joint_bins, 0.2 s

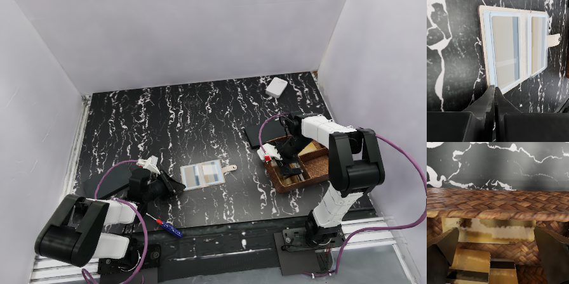R joints 2 98 58 -58 -29 -105, 263 -246 32, -13 47 -87, 96 26 -1, 90. L joints -20 80 9 37 21 -47, 234 129 17, 59 -61 -53, 0 -66 75, 0. Camera -143 26 891, 54 -4 -84, -10 -99 -2

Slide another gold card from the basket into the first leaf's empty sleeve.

128 128 128 128 128 128 255 130 129 127 129 130 128 0
